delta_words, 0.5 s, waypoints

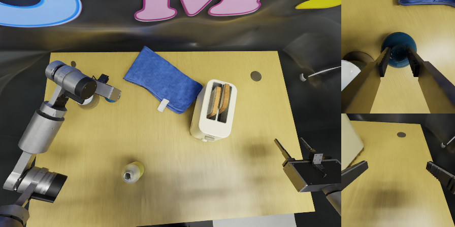R 482 569 36, -2 61 79, 100 -3 5, 92. L -222 658 249, 8 97 21, 93 0 -37, 27. Camera 731, 6 97 23, 100 -6 0

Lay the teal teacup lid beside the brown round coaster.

R right 0 L right 6 down 11 near 4 cw 1 close 15
